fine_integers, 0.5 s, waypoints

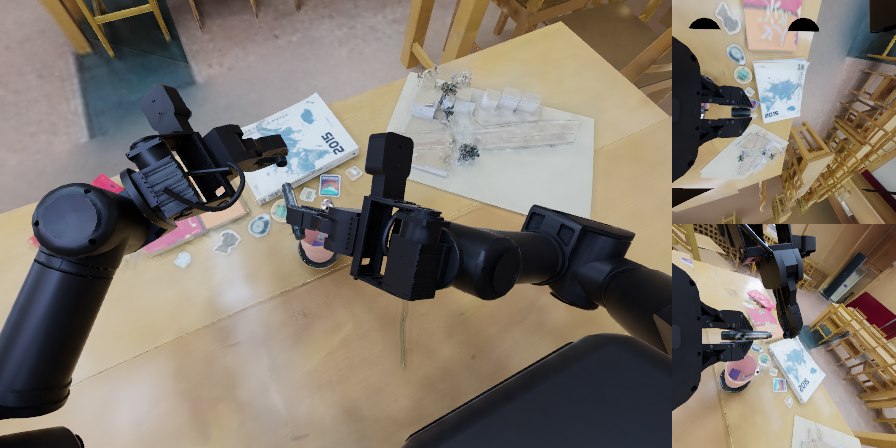R 430 1 223, 71 32 -62, -14 -80 -58, 19. L 560 -10 223, 37 -58 -72, -14 -81 58, 19. Camera 166 66 741, 39 -19 -90, -45 -90 0
42955,59,22287,-23978,4920,-9523,1872,56011,-1039,22341,24483,-243,5395,1941

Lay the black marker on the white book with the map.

44423,-5090,22166,-24791,4046,-9935,0,57450,1327,19929,25385,-164,5668,0
